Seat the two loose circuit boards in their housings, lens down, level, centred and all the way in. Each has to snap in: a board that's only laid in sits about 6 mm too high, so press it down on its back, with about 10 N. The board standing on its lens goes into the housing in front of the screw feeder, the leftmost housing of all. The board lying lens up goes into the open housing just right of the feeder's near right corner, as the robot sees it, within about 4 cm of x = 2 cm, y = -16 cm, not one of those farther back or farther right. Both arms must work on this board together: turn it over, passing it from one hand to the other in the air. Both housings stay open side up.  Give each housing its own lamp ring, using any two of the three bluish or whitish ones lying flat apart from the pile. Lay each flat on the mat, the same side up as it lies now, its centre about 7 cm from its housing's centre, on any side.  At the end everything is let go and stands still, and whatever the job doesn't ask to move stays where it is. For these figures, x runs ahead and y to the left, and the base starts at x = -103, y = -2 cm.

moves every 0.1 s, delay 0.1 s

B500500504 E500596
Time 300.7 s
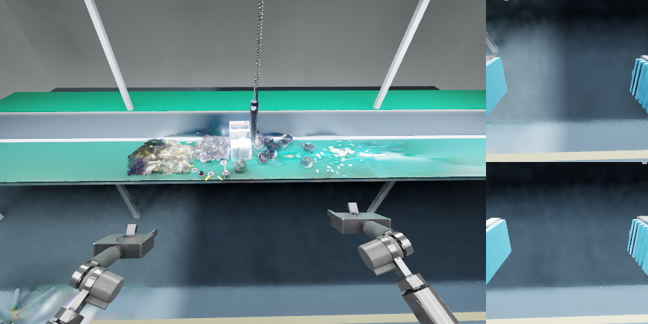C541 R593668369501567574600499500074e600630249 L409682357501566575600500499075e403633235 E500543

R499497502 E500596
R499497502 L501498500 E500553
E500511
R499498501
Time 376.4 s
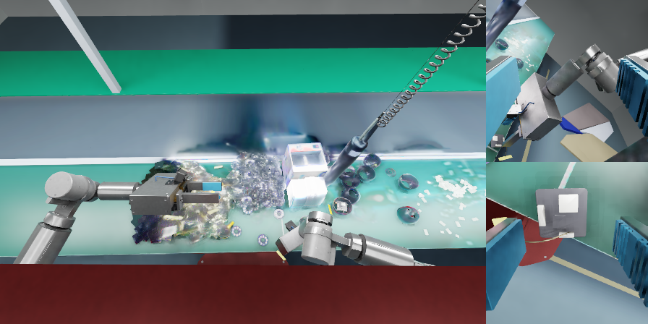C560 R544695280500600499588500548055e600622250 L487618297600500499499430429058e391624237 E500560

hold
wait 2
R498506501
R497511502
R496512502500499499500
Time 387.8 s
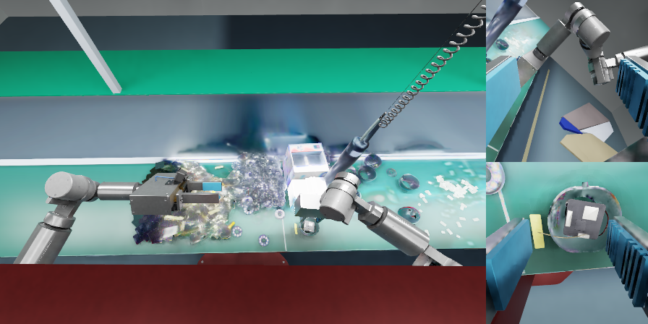C560 R558687299500600499600500492047e602620255 L487618297600500499499430429058e391624237 E500560

R462521518e466495518
R465518518e467493517
R471515516501499499500e471492514
R478510513e477493510
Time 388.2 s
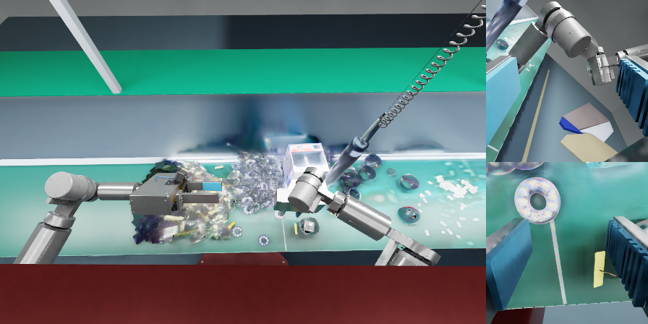C560 R543696306500600498600500493047e589618262 L487618297600500499499430429058e391624237 E500560

R487505508501500499500e486496506
R495501503e496498502
hold
hold
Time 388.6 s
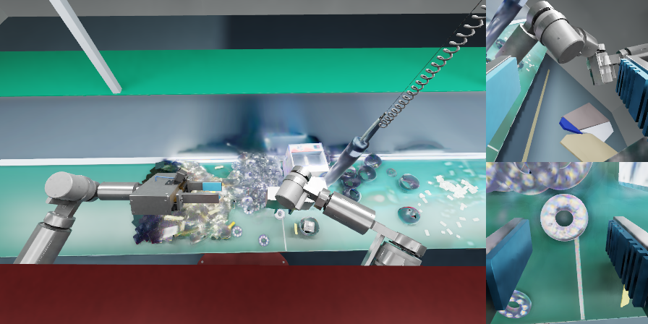C560 R539698309501600499600499494047e583616265 L487618297600500499499430429058e391624237 E500560

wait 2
R499506500501501501500
R499512500501502501500
R499514499500503500500
R498514500500503500500
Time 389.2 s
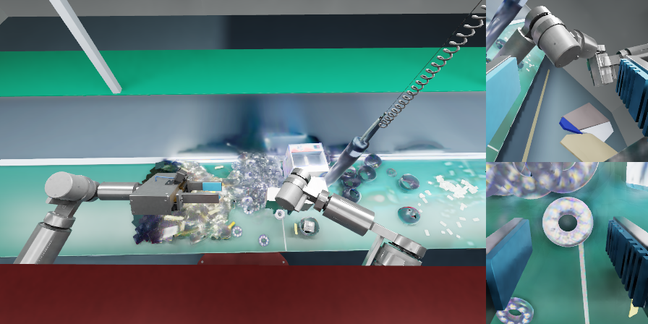C560 R538701309500600500600500491047e583616264 L487618297600500499499430429058e391624237 E500560

R498510500
R499510500
R500512500e499497505
R500512499e500497505
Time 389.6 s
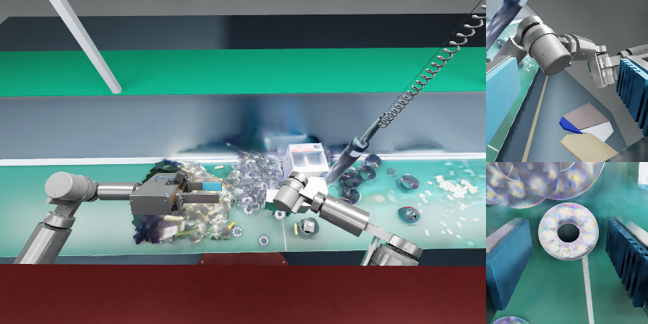C560 R537707309500600500599500489047e581616264 L487618297600500499499430429058e391624237 E500560

R500506500500500500485
R500501501500500500485
R501501500500500500493
R501498500
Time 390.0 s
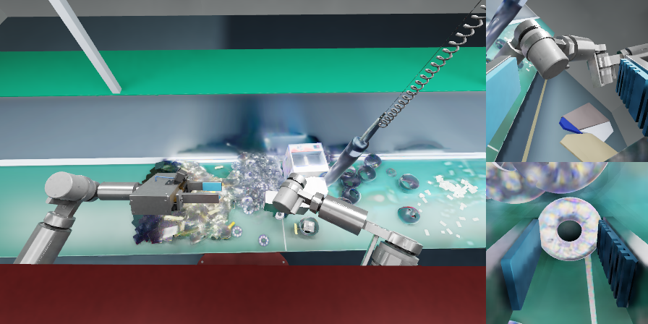C560 R537708308500600499599500489035e581616265 L487618297600500499499430429058e391624237 E500560

hold
hold
R499487500
R499475500
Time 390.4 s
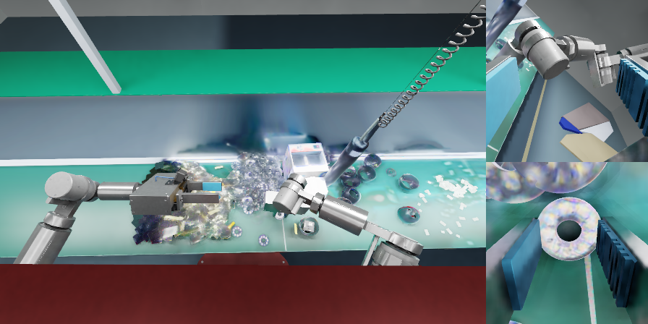C560 R537707308500600499599500489034e582616265 L487618297600500499499430429058e391624237 E500560

R503469486
R508466471
R507481479
R503497494
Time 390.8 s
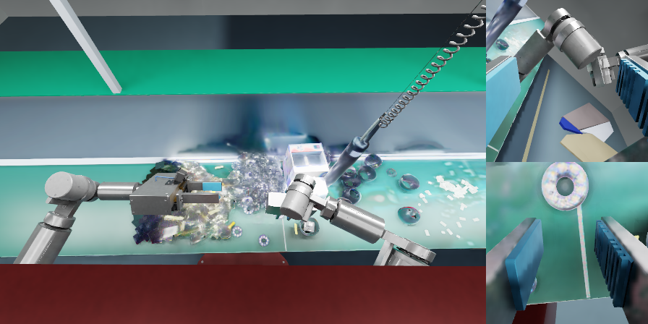C560 R538695302499600500599501490032e588618262 L487618297600500499499430429058e391624237 E500560

hold
hold
R500499500500500500515
R500500500500500500515
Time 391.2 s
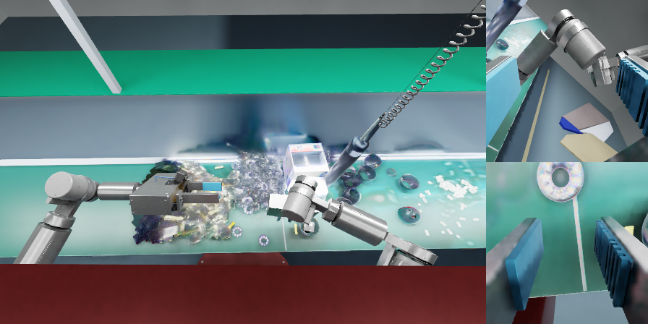C560 R538694301500600499599500490037e588618261 L487618297600500499499430429058e391624237 E500560

R500500501500500500505
hold
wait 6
R498504504e496498503
R496514515e489495509
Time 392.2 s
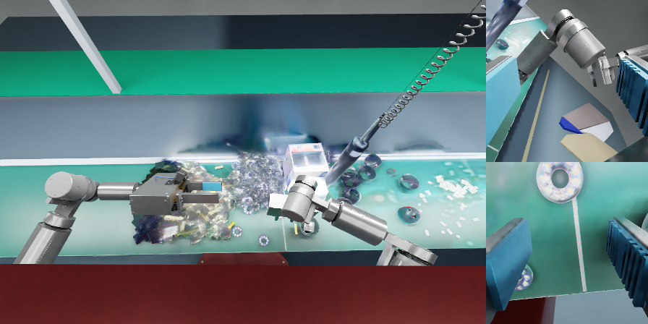C560 R539695301500600500599500489047e588618262 L487618297600500499499430429058e391624237 E500560

R496520524e484491514
R496514520e486492513
R498505509e493496506
R498500502
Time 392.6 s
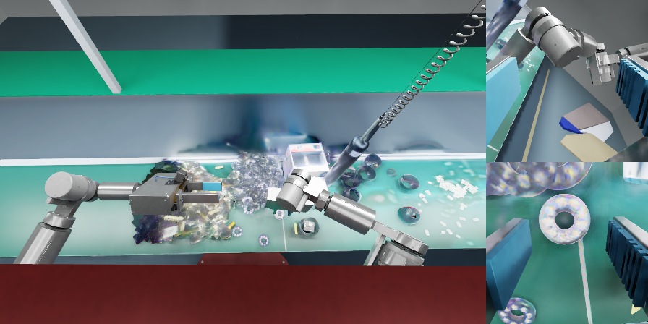C560 R538701309500600499599500489047e584616265 L487618297600500499499430429058e391624237 E500560

hold
hold
hold
R500506500500500499500
R499512500
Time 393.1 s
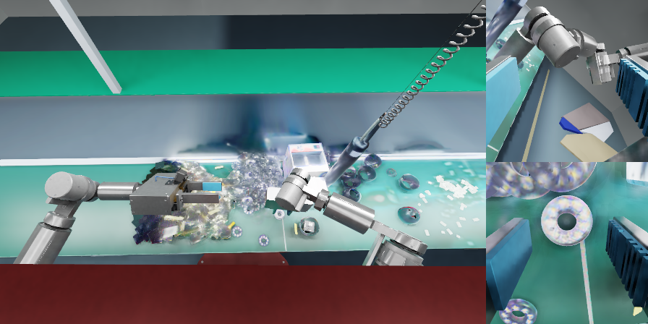C560 R538701309500600499599500489047e583616265 L487618297600500499499430429058e391624237 E500560

R498513499
R499513499
R500513500
R500512500
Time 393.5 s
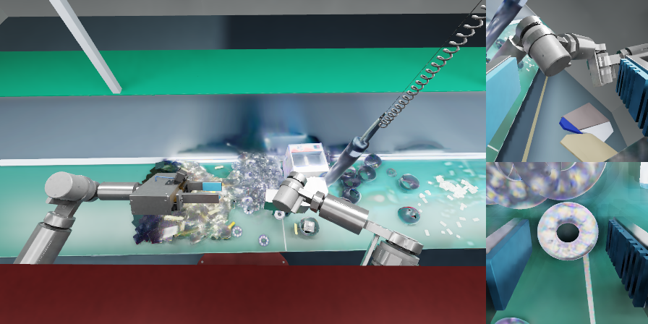C560 R538707309501600500599499488047e581616265 L487618297600500499499430429058e391624237 E500560

R499506500500500499484
R499501500500500499484e501497505
R500499500500500500493e504498504
R501500499500500500493
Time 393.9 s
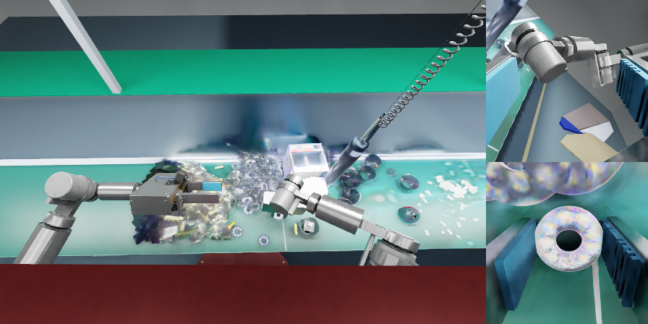C560 R537709309501600499599499489039e580615266 L487618297600500499499430429058e391624237 E500560

R501500500500500500493
R500488500
R500475500
R503468485
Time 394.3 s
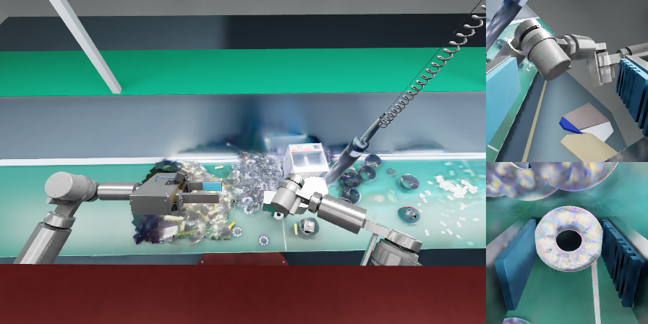C560 R536706308501600499599499490039e582615266 L487618297600500499499430429058e391624237 E500560

R507466471
R507481480
R503496495
hold
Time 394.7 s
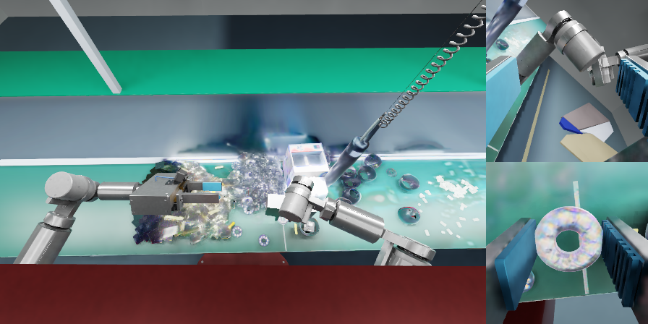C560 R538695301501600499599499490039e588618262 L487618297600500499499430429058e391624237 E500560

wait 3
R506503489500506500490e507505490
R520509467500518501490e521514467
R533511451499526501504e532518449
R530507459499521500500e526512456
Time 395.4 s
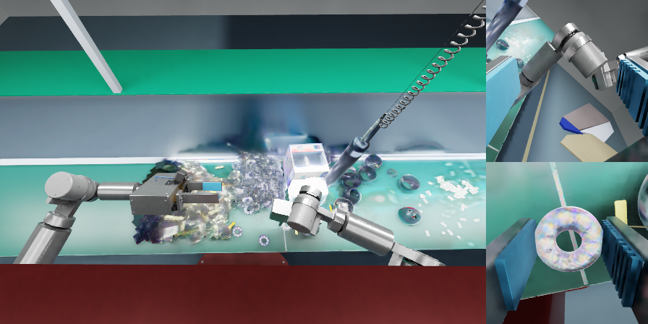C560 R543697293500600500596500471039e593621255 L487618297600500499499430429058e391624237 E500560

R515502482500509499490e511504480
R503500496
R500500500500500500504
hold
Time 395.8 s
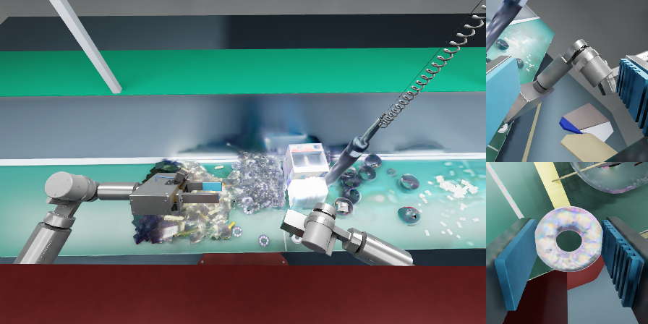C560 R550699285501600499591499459039e598623246 L487618297600500499499430429058e391624237 E500560

R500500500500500500490
R500506500
R500512500500500500504
R500514500
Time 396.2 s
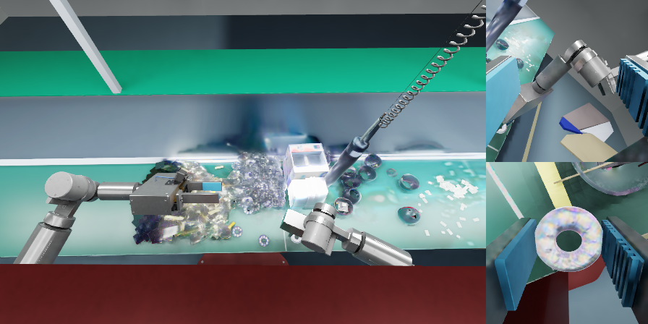C560 R550700286501600500591499458039e598623246 L487618297600500499499430429058e391624237 E500560

R500514500500500500490
R500514500
R500513500500500500504
R500513500
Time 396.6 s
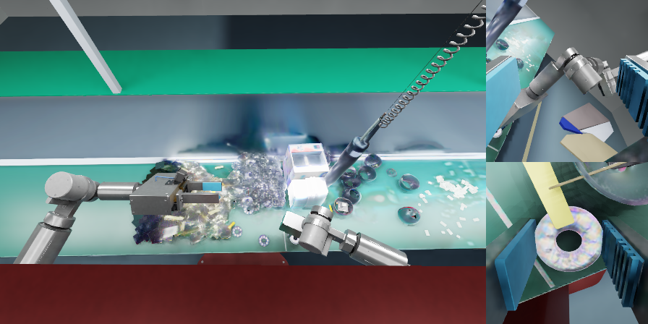C560 R550706286501600500591499458039e598623245 L487618297600500499499430429058e391624237 E500560

R499508500500500500514
R499502500500499501509
hold
hold
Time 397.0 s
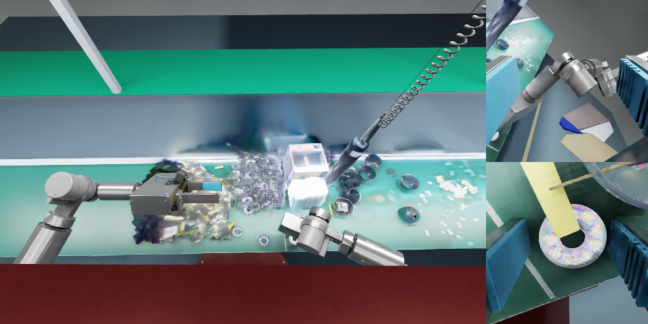C560 R549709286500600500591500459049e597623245 L487618297600500499499430429058e391624237 E500560

hold
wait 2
R500480500
R500460500
R501459500
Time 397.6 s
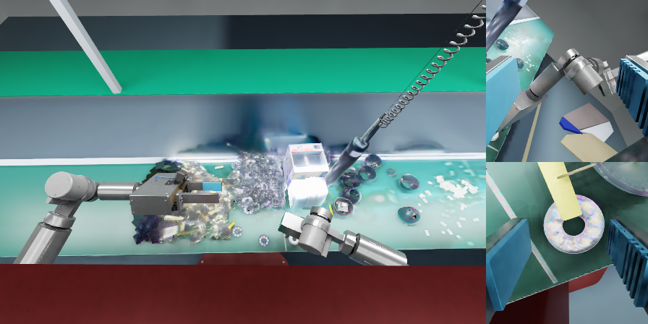C560 R548703285500600500592500460048e598623245 L487618297600500499499430429058e391624237 E500560

R501464500
R500480500
R500495501
hold
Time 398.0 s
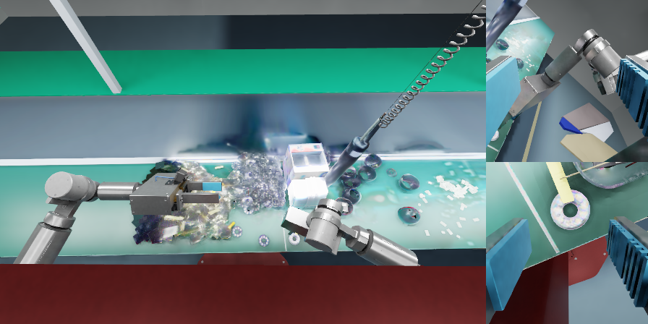C560 R549691285500600500591500460048e598623247 L487618297600500499499430429058e391624237 E500560

hold
R493503499500498500500e495500503
R473509497499491500500e483499510
R453515496498482501500e469496517
R443518497499477501500e461493520
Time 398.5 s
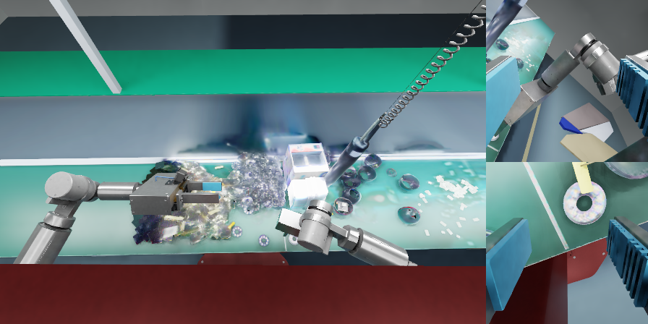C560 R542694285500600498595499468048e594622249 L487618297600500499499430429058e391624237 E500560

R446516499501478500500e460490520
R457511502502482500500e466490516
R474506503502488500500e478493510
R490502502501495500500e491497504
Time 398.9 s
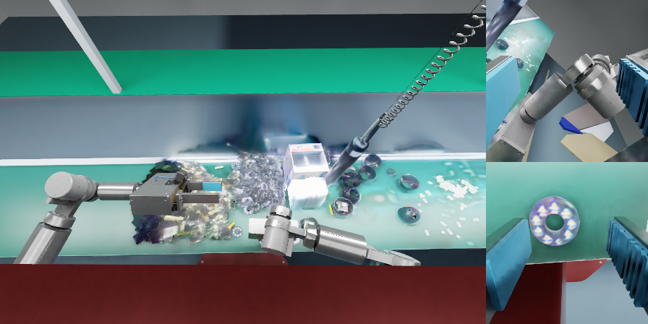C560 R523701285500600499600499497048e580619256 L487618297600500499499430429058e391624237 E500560

R498500500
hold
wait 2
R499506500
R499512498
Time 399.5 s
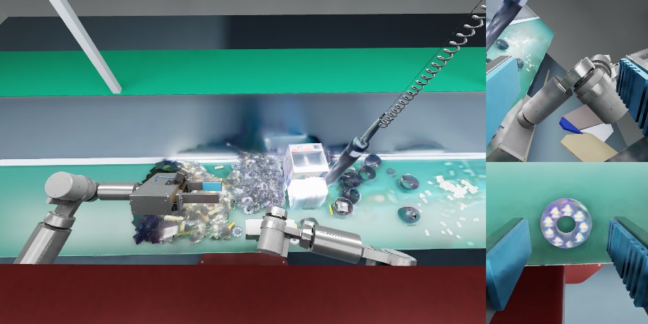C560 R521701285501600500600499499048e578619257 L487618297600500499499430429058e391624237 E500560

R499512497
R499512498
R499513500
R499512500e498497506
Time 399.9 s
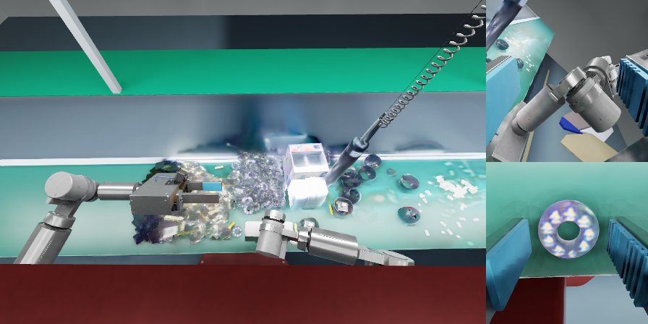C560 R521707284501600500600499499048e577619256 L487618297600500499499430429058e391624237 E500560

R500506500500501499484e499497507
R500501501500501499484
R500500500500500500492
R500500500500500500493
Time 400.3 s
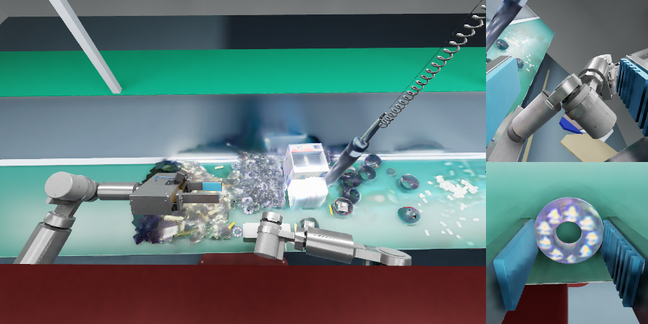C560 R519709284500600499600500499039e576618258 L487618297600500499499430429058e391624237 E500560

R500500500500500500493
R500487500
R500475500
R513470504
R527469507
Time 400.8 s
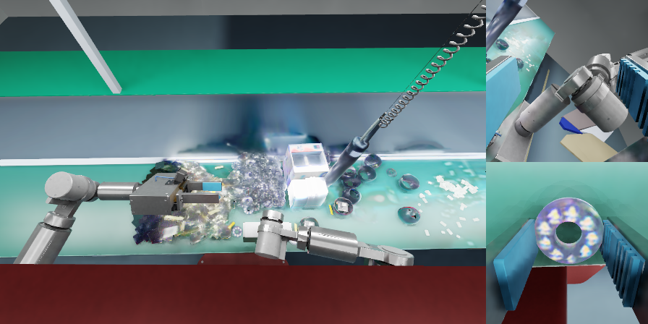C560 R520702284501600499600499500039e578618259 L487618297600500499499430429058e391624237 E500560

R533470508
R532469507
R532469507
R532469507
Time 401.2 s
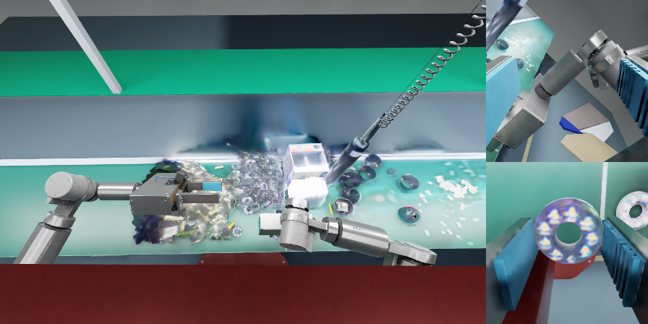C560 R533689287501600500600499499039e589619260 L487618297600500499499430429058e391624237 E500560

R518483504
R505496502
Re503498504
hold
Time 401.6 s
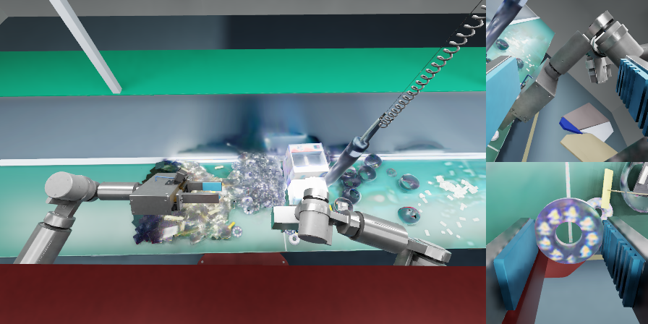C560 R540682288501600500600499499039e595618262 L487618297600500499499430429058e391624237 E500560

hold
hold
hold
R506504501e506500500
R522513505498500500490e520499497
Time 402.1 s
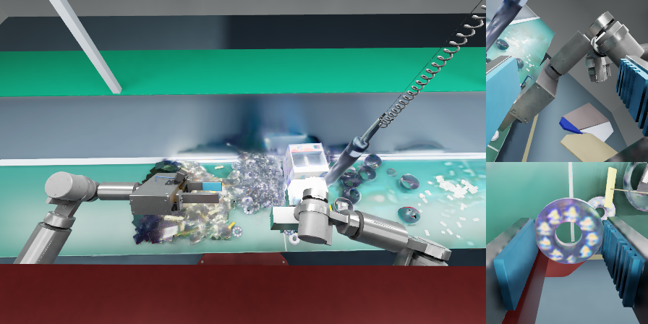C560 R540683289501600500600499499039e597617262 L487618297600500499499430429058e391624237 E500560

R544523510497500501490e537498493
R563528514e550495488
R577528516e556491484
R582523516e555486482
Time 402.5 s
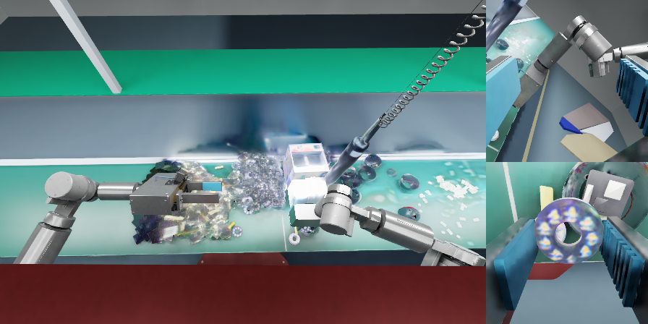C560 R560692293500600497600500500039e612616258 L487618297600500499499430429058e391624237 E500560

R579516515501501499490e549484482
R565509512503501499490e539484484
R541504507e524489489
R517501502e509495496
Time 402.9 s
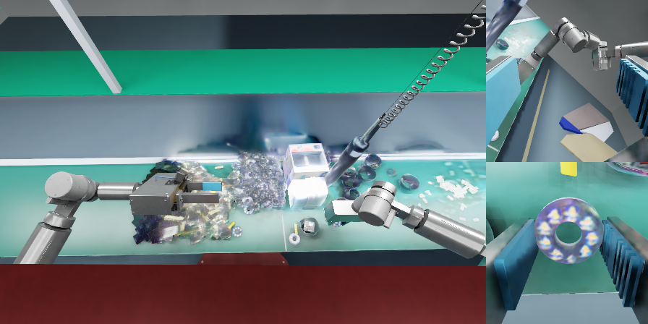C560 R589698298501600499600499499039e629610252 L487618297600500499499430429058e391624237 E500560

R502500500
R499500500
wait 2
R500505500
R500512499
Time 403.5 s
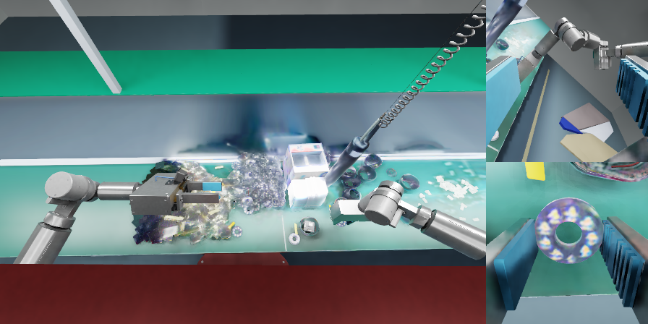C560 R592698299501600500600499499039e631609251 L487618297600500499499430429058e391624237 E500560

R500514499
R499514500
R499514500
R499514500
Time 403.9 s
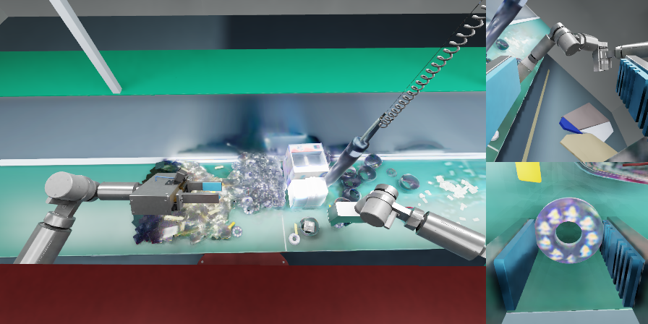C560 R592704299501600500600499498039e630611251 L487618297600500499499430429058e391624237 E500560

R500513500
R499507500500499500514
R499501500500499500509
hold
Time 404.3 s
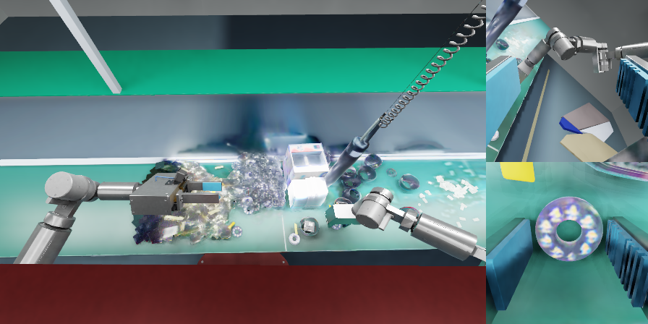C560 R592708298501600500600499499048e628611251 L487618297600500499499430429058e391624237 E500560

hold
hold
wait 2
R500480500
R500460500
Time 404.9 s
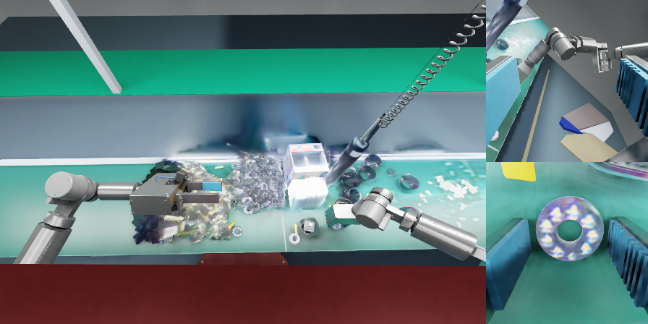C560 R591707298500600499600500500048e629611251 L487618297600500499499430429058e391624237 E500560

R502455501500501500522
R502456500500501500522
R501456500500500500507
R501456501
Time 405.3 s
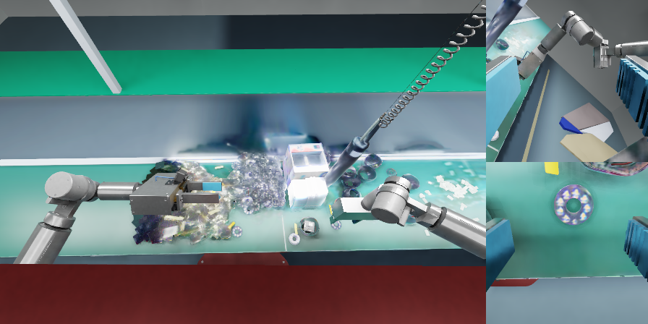C560 R590689298500600499600500500070e633608252 L487618297600500499499430429058e391624237 E500560

R501474501
R501493501
hold
hold
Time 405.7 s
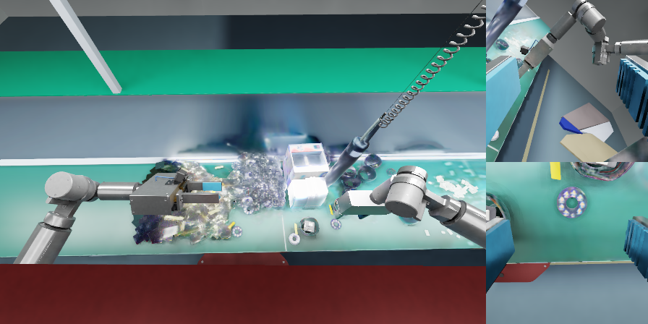C560 R591679299500600500600500500070e635606253 L487618297600500499499430429058e391624237 E500560

hold
hold
hold
hold
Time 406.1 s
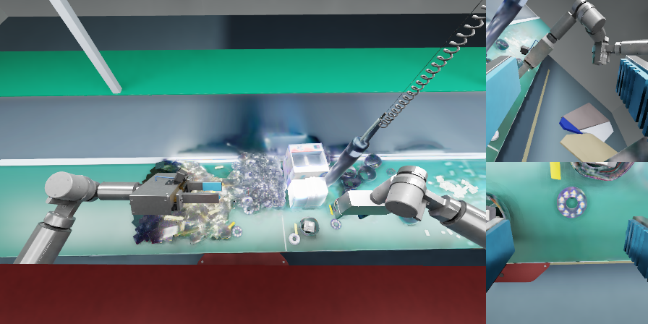C560 R591679299500600500600500500070e635606253 L487618297600500499499430429058e391624237 E500560

hold
hold
hold
hold
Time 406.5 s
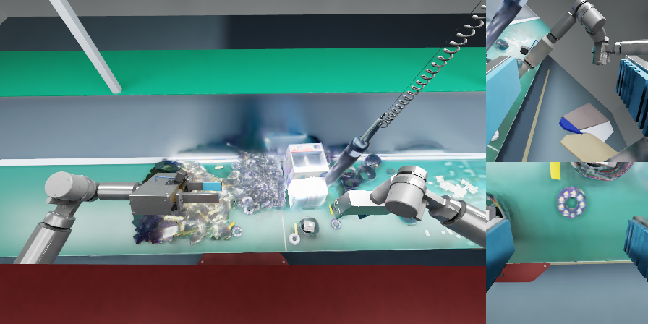C560 R591679299500600500600500500070e635606253 L487618297600500499499430429058e391624237 E500560

hold
hold
hold
hold
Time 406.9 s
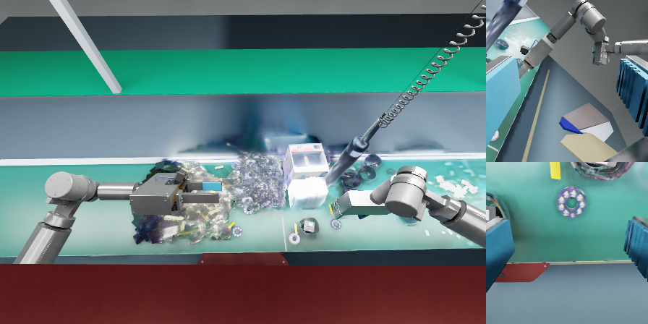C560 R591679299500600500600500500070e635606253 L487618297600500499499430429058e391624237 E500560

done
